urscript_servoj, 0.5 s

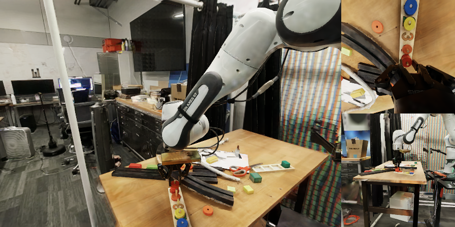R joints 3 20 0 -126 -2 147 41, 553 28 56, -1 -1 -100, 59 81 -1, 36. Camera 130 459 508, 69 -68 -24, -70 -71 -2
servoj([0.0471, 0.3521, 0.0045, -2.2068, -0.0370, 2.5583, 0.7190])
rq_move(144)

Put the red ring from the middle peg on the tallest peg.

servoj([0.0472, 0.3537, 0.0035, -2.2081, -0.0386, 2.5735, 0.7199])
rq_move(254)
